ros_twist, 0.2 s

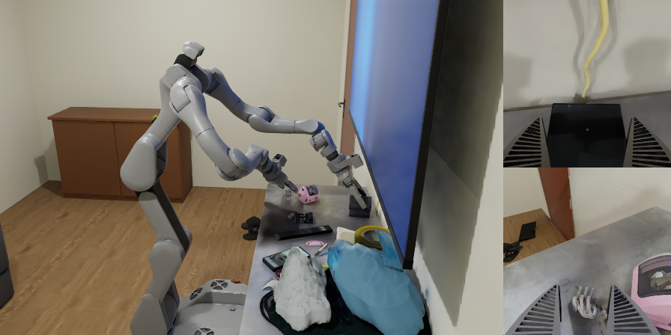R 420 206 37, 41 62 -67, 84 -54 0, 70. L 756 41 64, 60 -7 -80, -12 -99 0, 119. Base. Camera 460 -1829 887, -10 93 -34, 99 11 0

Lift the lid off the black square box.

right_twist: {linear: {x: 0.003, y: 0.003, z: -0.008}, angular: {x: 0.00, y: 0.00, z: 0.00}}
right_gripper: {position: 0.071}
left_twist: {linear: {x: 0.001, y: 0.000, z: -0.005}, angular: {x: 0.00, y: 0.00, z: 0.00}}
left_gripper: {position: 0.119}
cmd_vel: {linear: {x: 0.000, y: 0.000}, angular: {z: 0.00}}
